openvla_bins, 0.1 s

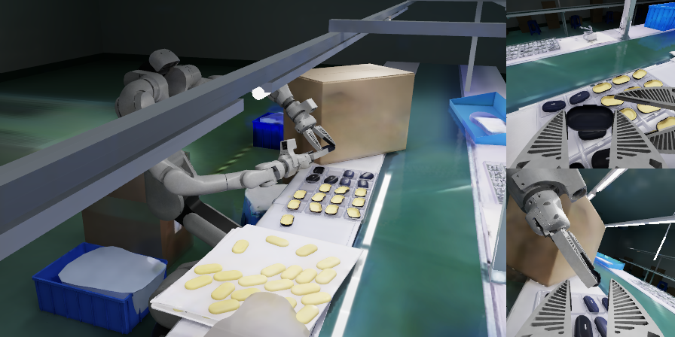R 271 -67 2105, 67 -26 70, 70 -9 -71, 67. L 310 -92 2148, 60 76 -27, -67 29 -68, 82. Camera 803, 0 -94 -34

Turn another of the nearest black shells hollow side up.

128 128 128 128 128 128 145 135 128 137 127 121 126 153
